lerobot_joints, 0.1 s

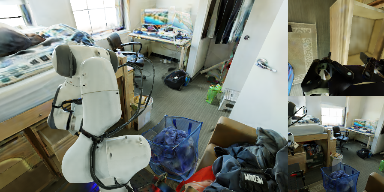R joints 48 40 26 -136 25 197 40, 164 545 748, 0 43 -90, 0 90 43, 89. Camera -141 -230 1526, 66 47 -59, 58 -81 0
{"j1.pos": 48.4, "j2.pos": 39.6, "j3.pos": 26.1, "j4.pos": -136.0, "j5.pos": 24.6, "j6.pos": 196.8, "j7.pos": 39.8, "grip.pos": 100}

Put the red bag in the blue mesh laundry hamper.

{"j1.pos": 48.2, "j2.pos": 37.6, "j3.pos": 25.5, "j4.pos": -136.6, "j5.pos": 25.0, "j6.pos": 195.0, "j7.pos": 39.6, "grip.pos": 100}
